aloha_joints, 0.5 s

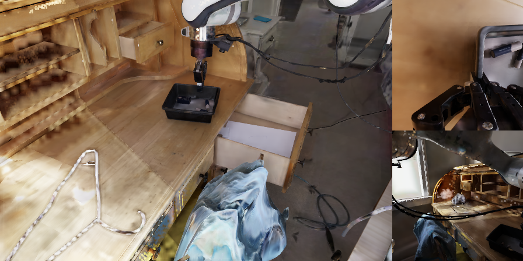R joints -8 60 4 -57 5 112 -38, 749 -42 44, -9 14 -99, -52 84 17, 8. Camera 148 613 525, 55 -58 -60, -73 -69 0
[-0.134, 1.051, 0.065, -0.999, 0.079, 1.960, -0.669, 0.09]

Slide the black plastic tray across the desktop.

[-0.142, 1.078, 0.064, -0.954, 0.080, 1.939, -0.679, 0.00]
